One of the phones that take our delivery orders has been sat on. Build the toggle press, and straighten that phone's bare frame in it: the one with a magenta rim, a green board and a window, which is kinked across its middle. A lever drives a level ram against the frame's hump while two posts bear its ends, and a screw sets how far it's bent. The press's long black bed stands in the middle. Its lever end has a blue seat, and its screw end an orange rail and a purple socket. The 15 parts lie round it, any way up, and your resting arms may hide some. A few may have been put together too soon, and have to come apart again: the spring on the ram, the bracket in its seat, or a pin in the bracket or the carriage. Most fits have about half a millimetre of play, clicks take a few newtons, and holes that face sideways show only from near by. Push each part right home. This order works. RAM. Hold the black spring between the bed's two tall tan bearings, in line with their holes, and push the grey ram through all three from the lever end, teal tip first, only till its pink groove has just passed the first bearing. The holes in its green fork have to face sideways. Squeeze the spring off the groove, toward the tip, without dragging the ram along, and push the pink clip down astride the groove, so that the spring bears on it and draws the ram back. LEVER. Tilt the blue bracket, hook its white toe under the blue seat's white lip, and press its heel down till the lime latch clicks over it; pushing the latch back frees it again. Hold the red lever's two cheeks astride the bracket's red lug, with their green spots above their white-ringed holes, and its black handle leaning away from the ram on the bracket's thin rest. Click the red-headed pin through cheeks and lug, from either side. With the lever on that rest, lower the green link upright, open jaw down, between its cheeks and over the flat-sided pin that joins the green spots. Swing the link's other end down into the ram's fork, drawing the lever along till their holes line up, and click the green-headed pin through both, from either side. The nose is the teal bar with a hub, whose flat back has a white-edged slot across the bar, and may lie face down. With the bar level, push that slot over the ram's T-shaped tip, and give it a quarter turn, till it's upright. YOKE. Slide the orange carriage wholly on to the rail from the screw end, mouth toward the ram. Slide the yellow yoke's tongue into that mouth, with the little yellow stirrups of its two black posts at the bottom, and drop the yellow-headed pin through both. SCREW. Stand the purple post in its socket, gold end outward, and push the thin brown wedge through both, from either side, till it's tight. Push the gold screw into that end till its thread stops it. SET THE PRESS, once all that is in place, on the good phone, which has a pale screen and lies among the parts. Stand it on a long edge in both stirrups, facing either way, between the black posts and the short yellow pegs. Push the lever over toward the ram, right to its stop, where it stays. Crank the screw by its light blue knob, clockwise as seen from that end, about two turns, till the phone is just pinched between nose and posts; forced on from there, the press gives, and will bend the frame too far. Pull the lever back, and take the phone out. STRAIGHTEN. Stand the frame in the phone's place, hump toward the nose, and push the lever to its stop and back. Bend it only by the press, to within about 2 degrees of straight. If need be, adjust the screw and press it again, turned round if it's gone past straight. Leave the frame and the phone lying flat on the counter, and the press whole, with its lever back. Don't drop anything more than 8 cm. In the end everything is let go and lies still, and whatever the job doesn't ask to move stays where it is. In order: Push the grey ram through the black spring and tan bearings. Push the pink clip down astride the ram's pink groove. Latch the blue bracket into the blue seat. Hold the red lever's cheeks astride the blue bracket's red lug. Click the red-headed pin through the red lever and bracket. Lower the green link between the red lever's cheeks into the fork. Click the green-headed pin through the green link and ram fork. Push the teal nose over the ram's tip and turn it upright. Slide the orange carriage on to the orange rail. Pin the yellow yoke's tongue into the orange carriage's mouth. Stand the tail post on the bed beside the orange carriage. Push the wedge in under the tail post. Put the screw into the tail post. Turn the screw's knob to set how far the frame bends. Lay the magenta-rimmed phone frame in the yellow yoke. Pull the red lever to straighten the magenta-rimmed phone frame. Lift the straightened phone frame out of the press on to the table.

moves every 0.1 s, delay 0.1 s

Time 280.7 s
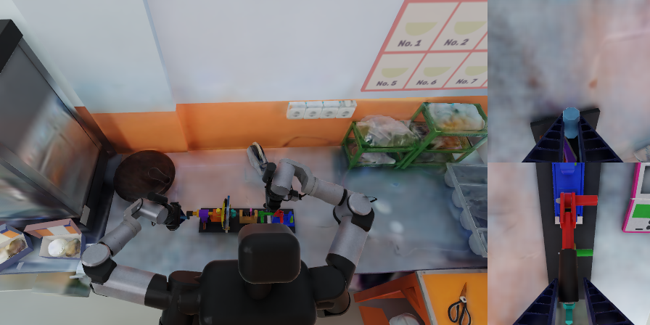C559 R524786369494600502501502400030e591724342 L428818369522594525500474597015e387726295

L500499508
L500499509
L500498509
L500497509
L500497509
